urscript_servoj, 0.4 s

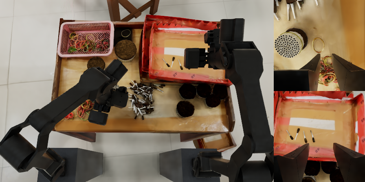R joints 1 85 82 -59 0 0, 358 -263 207, 47 1 -88, 2 -100 0, 39. L joints -38 98 68 -61 0 65, 235 90 64, 0 1 -100, -97 22 0, 18. Camera 28 -15 882, 30 -1 -95, 0 -100 2
servoj([0.0226, 1.4859, 1.4399, -1.0308, -0.0016, 0.0048]) # right
rq_move(139) # right
servoj([-0.6572, 1.7029, 1.1945, -1.0697, -0.0062, 1.1374]) # left
rq_move(201) # left

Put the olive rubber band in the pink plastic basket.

rq_move(138) # right
servoj([-0.6560, 1.7649, 1.0850, -0.9026, -0.0060, 1.1415]) # left
rq_move(202) # left
